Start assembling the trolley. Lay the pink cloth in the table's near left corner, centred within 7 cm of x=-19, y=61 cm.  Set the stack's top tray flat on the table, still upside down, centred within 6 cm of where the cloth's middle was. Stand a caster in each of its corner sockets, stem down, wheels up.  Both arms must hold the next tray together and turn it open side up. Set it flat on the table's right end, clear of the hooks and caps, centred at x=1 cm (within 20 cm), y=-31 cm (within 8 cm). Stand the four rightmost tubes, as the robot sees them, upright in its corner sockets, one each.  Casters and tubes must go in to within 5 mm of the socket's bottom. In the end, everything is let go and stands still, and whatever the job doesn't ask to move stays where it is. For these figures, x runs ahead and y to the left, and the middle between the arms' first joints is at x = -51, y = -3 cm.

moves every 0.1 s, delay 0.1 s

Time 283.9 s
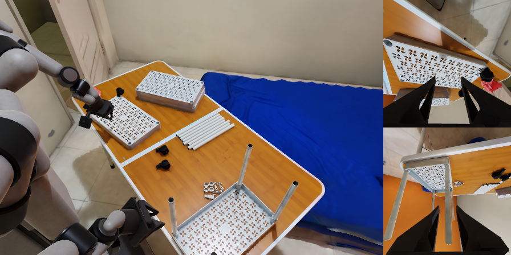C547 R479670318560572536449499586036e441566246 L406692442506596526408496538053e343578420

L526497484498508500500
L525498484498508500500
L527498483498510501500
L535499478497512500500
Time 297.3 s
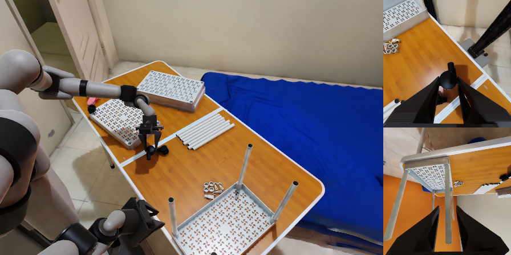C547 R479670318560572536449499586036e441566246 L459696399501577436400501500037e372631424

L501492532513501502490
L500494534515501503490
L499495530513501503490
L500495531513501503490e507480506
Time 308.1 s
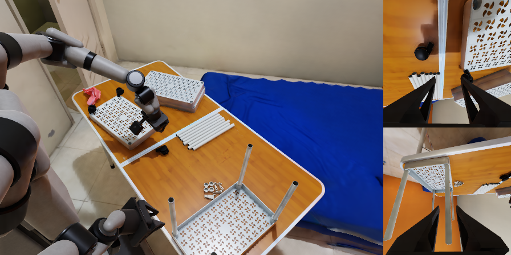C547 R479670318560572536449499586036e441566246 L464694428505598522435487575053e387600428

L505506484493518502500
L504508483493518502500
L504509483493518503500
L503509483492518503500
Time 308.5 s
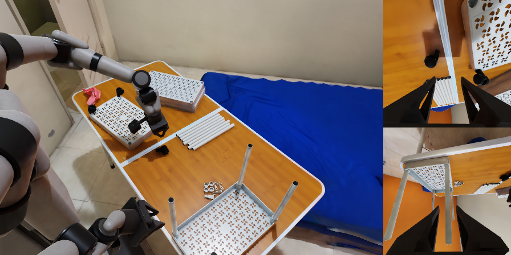C547 R479670318560572536449499586036e441566246 L466696423506599512456492590053e392602427

L502511483492516503500
L501510485494514502500
L501508488495511502500
L501505492496506501500
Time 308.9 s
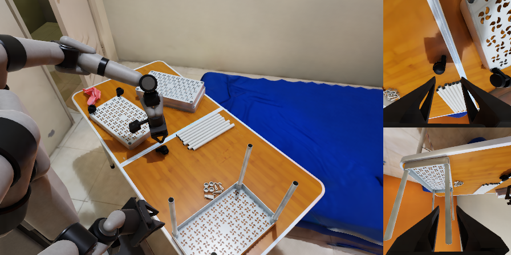C547 R479670318560572536449499586036e441566246 L467700418504600502477499597053e397605425

L501504495497504501500
L500504494497505501500
L500505493497506501500
L500504493497506501500
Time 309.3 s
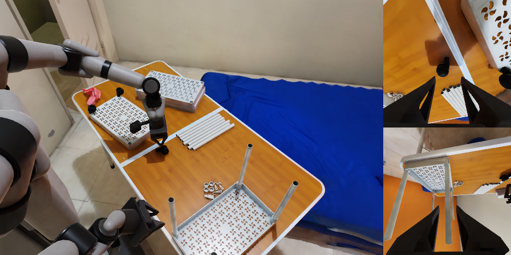C547 R479670318560572536449499586036e441566246 L467701416502600499484502599053e399608424

L500504494497506501500
L500504494497505501500
L500503494498504501500
L499502496
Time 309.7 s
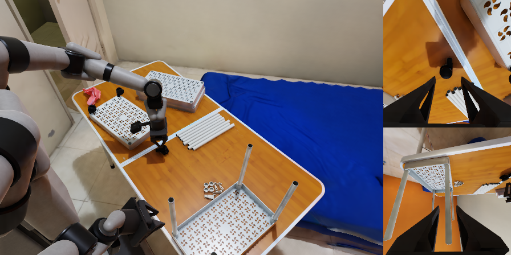C547 R479670318560572536449499586036e441566246 L468703414501600496491504600053e401610424

L500501498
hold
hold
hold
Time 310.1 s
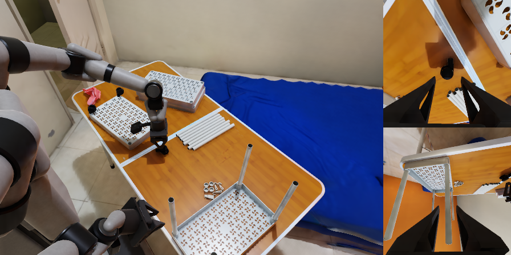C547 R479670318560572536449499586036e441566246 L468703413501600495493505600053e401610423

hold
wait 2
L504509499500500500496
L507516498
L506518495
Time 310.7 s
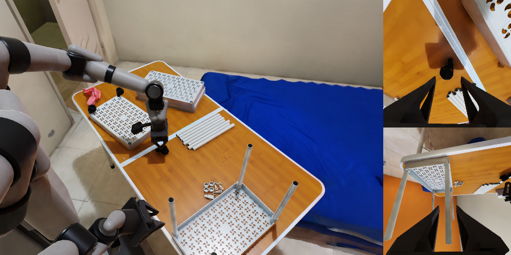C547 R479670318560572536449499586036e441566246 L468705414501600496493505600051e402611423

L504515494
L505511498
L504509499
L503507499
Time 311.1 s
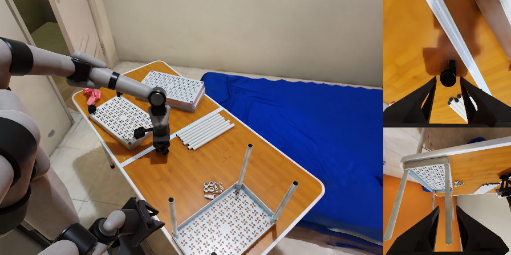C547 R479670318560572536449499586036e441566246 L469711413500600495493505600049e405615420

L502506499
L501506500
L501506500
L502506499
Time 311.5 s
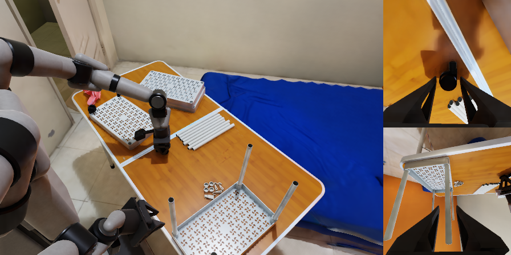C547 R479670318560572536449499586036e441566246 L470713413500600495493505600049e406617420

L502506499
L502503499
hold
L502500500500500499460
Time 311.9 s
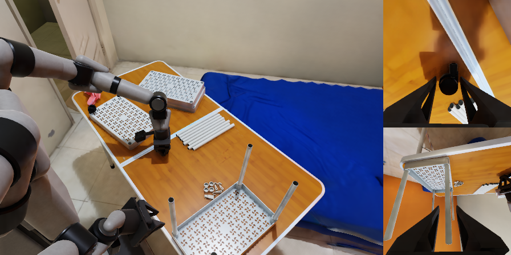C547 R479670318560572536449499586036e441566246 L470715412500600495493505600049e406618419

L502500500500500499460
L501500500500500499464
L500500500500500500465
L500500500500500500465
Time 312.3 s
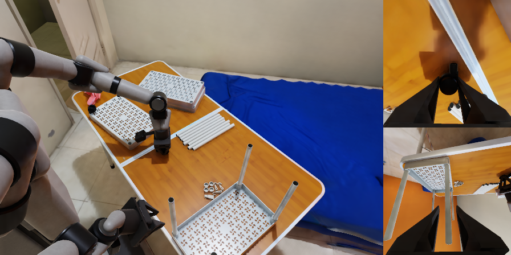C547 R479670318560572536449499586036e441566246 L470715412500600495493505600036e406618419

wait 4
L499493497500493500490
L497486495500486500490
L495488496501481500490
L494495499502480500490
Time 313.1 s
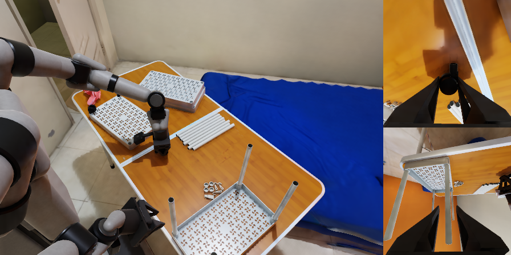C547 R479670318560572536449499586036e441566246 L469713409501600493480507598036e403617421

L492499498502480501490
L490501495501480502490
L491501495500480502490
L491501495501480501490
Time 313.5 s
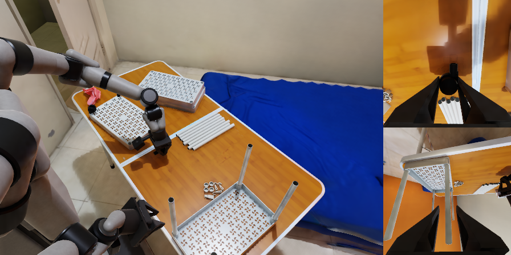C547 R479670318560572536449499586036e441566246 L469710408504600495452506588036e397615424

L488503493501481502490
L488503492500481502490
L490502494500480502490
L489502493500480502490
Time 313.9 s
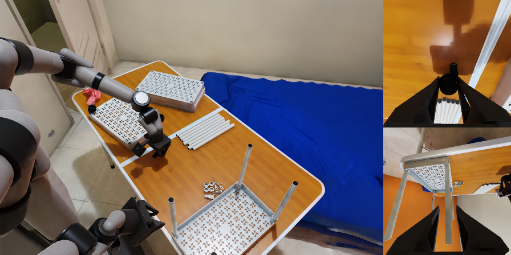C547 R479670318560572536449499586036e441566246 L467710406506600497429506570036e390615426

L489503491500480502490
L488503491500480502490
L489502491499481502490
L489502491499481502490
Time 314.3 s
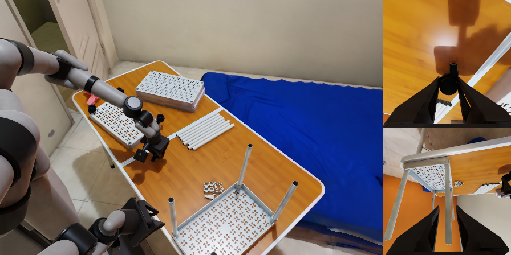C547 R479670318560572536449499586036e441566246 L465710403507600498412507546036e386617426

L489502491500480502490
L489503489499480502490
L489504488499481502490
L489505490499481502490
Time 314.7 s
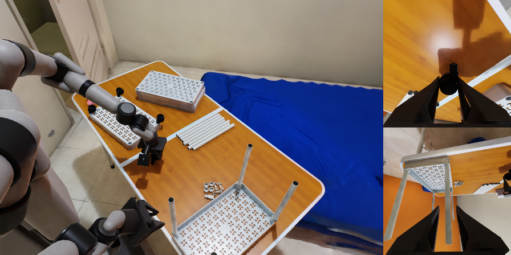C547 R479670318560572536449499586036e441566246 L463710400508600500402507519036e382619426

L491507491499487502490
L493508493499494502490
L495508495499497502490
L497508495499498501490
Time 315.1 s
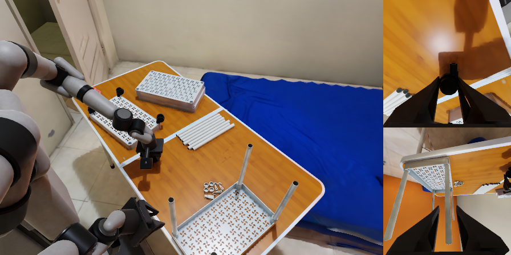C547 R479670318560572536449499586036e441566246 L461712398507600501400507502036e381622425

L497508496500497501490
L497506497
L498503496
L498502498
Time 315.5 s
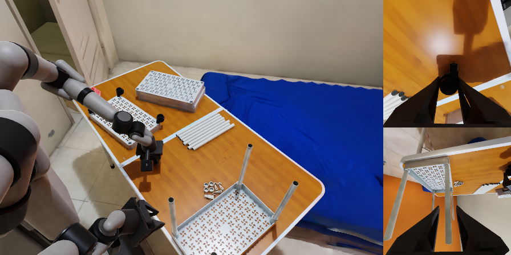C547 R479670318560572536449499586036e441566246 L461714397506600500400506499036e382624424

L497502498499501501515
L497502499499501501515
L498501499500500501514
hold
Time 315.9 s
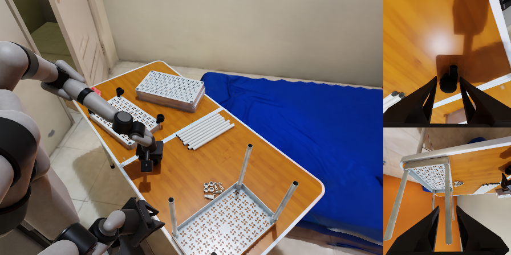C547 R479670318560572536449499586036e441566246 L460714397506600500400506499048e382624424

hold
hold
hold
L500500499492501500500
L500500498485501500500
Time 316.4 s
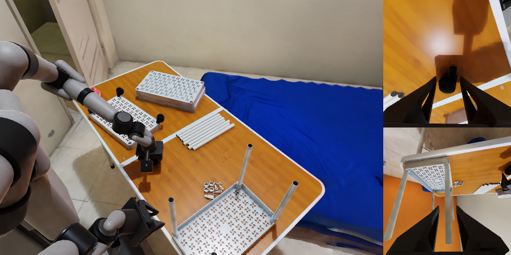C547 R479670318560572536449499586036e441566246 L460714396505600498400505500049e381624424

L501500505482499499500
L500501505483500499500
L499502501482500499500
L500501500482500499500
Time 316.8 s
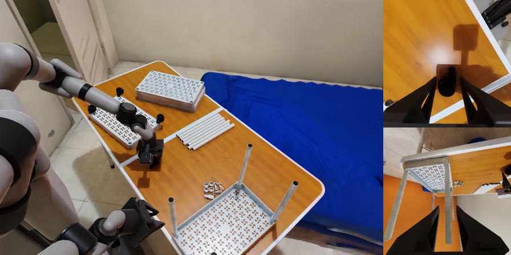C547 R479670318560572536449499586036e441566246 L460714395505596473400505501049e378624425

L501500502482500499500
L501500501482500500500
L501500500482500500500
L502499497481501499500
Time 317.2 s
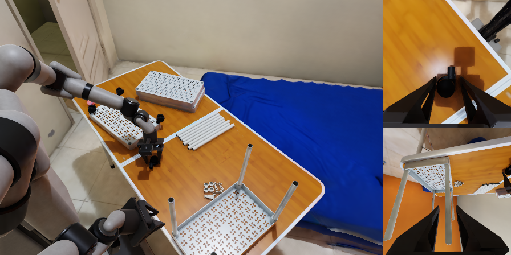C547 R479670318560572536449499586036e441566246 L460715396505585447400506500049e378629424

L502499498481501500500
L501499499482500500500
L502499497481501499500
L502499497481501499500
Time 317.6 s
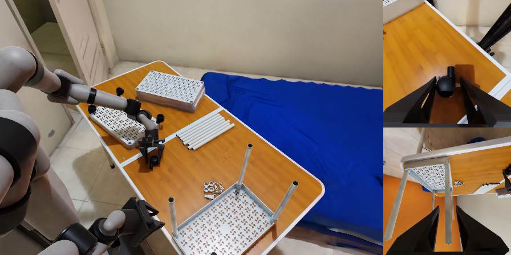C547 R479670318560572536449499586036e441566246 L459715396504570429400505500049e381634421

L503500497489500500500
L503498496496500499500
L503497499500500499460
L503497500500500499460
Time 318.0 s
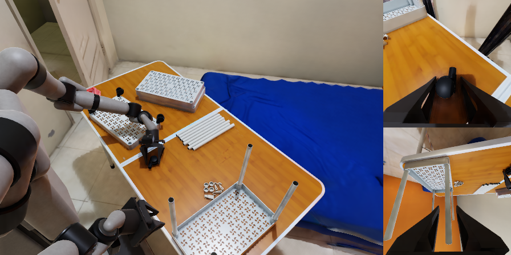C547 R479670318560572536449499586036e441566246 L459715395504561420400505499043e385639418

L503497501500500499464
L502498502500500500464
L501499501500500500464
L501498500
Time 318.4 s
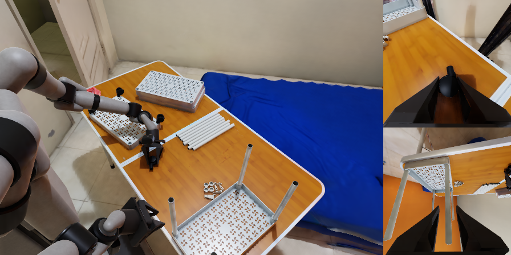C547 R479670318560572536449499586036e441566246 L459715395504560420400505499037e384638419

L501499501
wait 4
L497477503505503499490
L494455505509507498490
L492453513514509497490
L491466522517508497490
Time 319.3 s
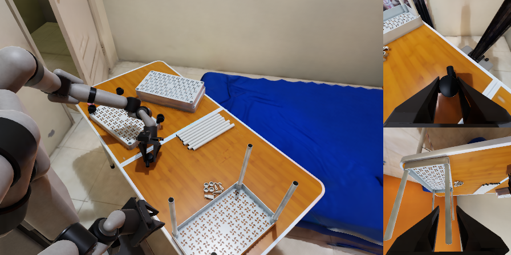C547 R479670318560572536449499586036e441566246 L458704394499565424400507507037e380631423

L485481518517510498490
L482490515517510498490
L484493513517510498490
L485493514517510498490
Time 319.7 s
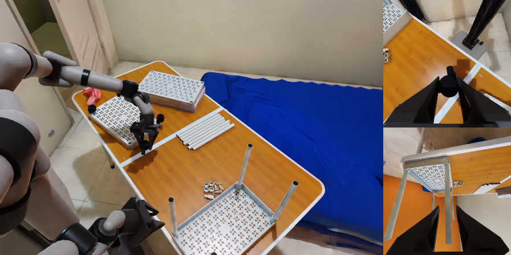C547 R479670318560572536449499586036e441566246 L453696401492581442403507523037e376619428

L488492516517510497490
L487494516516511497490
L485498514516511497490
L485499514516510497490
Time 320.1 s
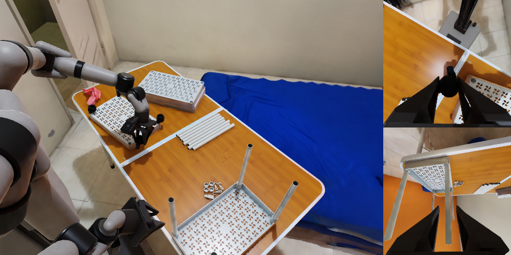C547 R479670318560572536449499586036e441566246 L448693406488593464408503539037e372611430

L486500513516510497490
L486502515516510497490
L486504514516511497490
L486506513516510498490
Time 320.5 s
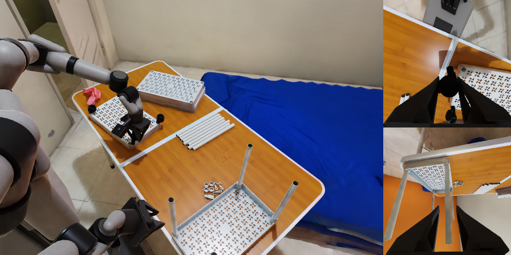C547 R479670318560572536449499586036e441566246 L442694412488599488415496553037e368606430

L487507512514509498490
L489507510512508498490
L490507508510507498490
L492506504507506498490
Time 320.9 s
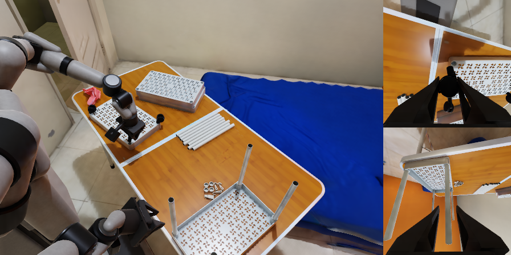C547 R479670318560572536449499586036e441566246 L438696417490599509422487562037e366603430

L494506503505504498490
L495505503504503499490
L495505502504503499490
L494505501504503499490
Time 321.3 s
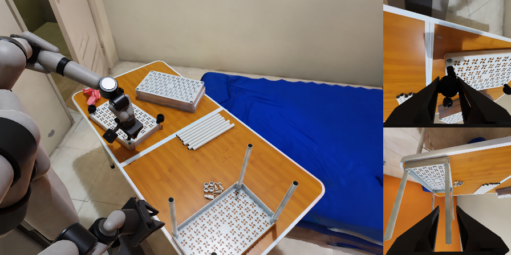C547 R479670318560572536449499586036e441566246 L437697420494598519426483565037e364603429

L494506500503503499490
L494506500503503500490
L496504499
L497503497
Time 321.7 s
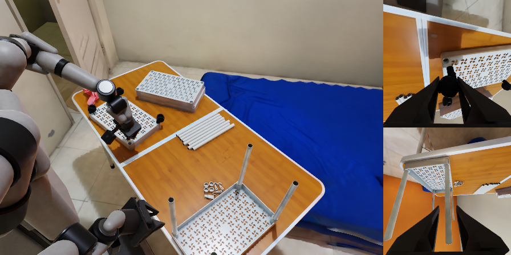C547 R479670318560572536449499586036e441566246 L436698421495597524428480567037e363603429

L498502498
L498502498
L498502498
L498501498
hold
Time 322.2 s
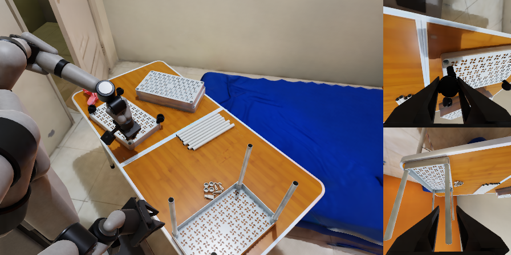C547 R479670318560572536449499586036e441566246 L435698421495597525429479567037e363603429

hold
hold
L500503499
L501505498
L501507497
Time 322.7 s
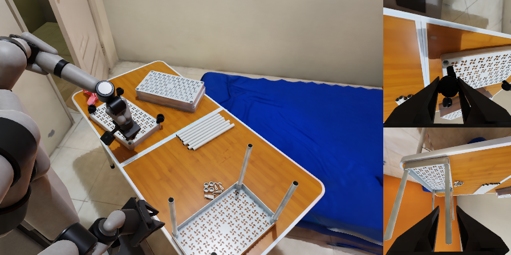C547 R479670318560572536449499586036e441566246 L435699420495597525429479567037e363603429

L502507496
L501507498
L501505499
L501503499
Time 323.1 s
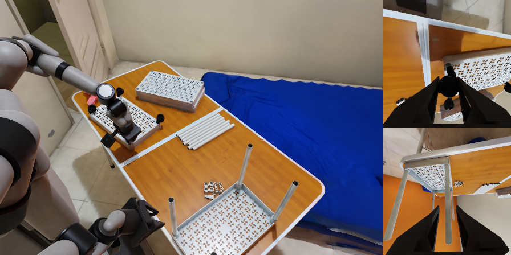C547 R479670318560572536449499586036e441566246 L435701419495597525429479567037e364605429

hold
hold
hold
hold
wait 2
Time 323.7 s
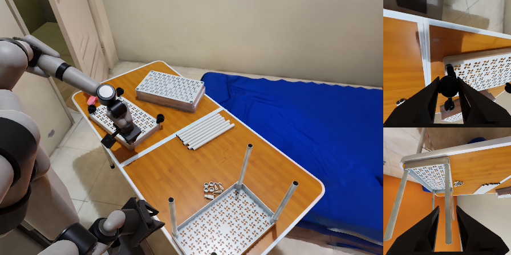C547 R479670318560572536449499586036e441566246 L435701419495597524429480567037e364605429

L501502501
L501504503
L500505503
L501504502
L500504500
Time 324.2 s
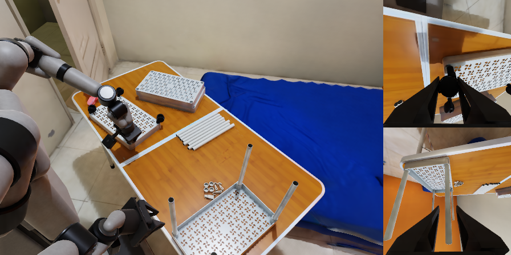C547 R479670318560572536449499586036e441566246 L435703420495597524428480567037e364606429

L499504499
L498504499
L498504500
L499504501
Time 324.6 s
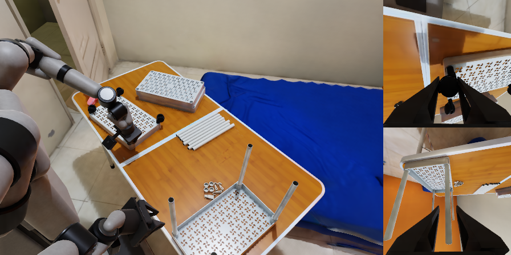C547 R479670318560572536449499586036e441566246 L435704420496597525429480567037e364607429

L499505501
L499504501504499497490
L498501500508499493490
L496500497510500490490
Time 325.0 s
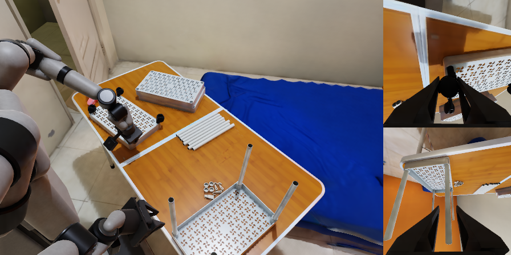C547 R479670318560572536449499586036e441566246 L436705421499596529427479565036e364608429

L495499497511500489490
L495500497511500489490
L496500497511500489490
L497501497512500488490
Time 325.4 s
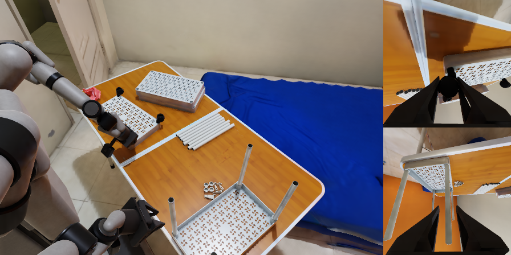C547 R479670318560572536449499586036e441566246 L435705420516587546424481562036e359609427

L497501497513500487490
L497501498508499493490
L497501499
L499500502
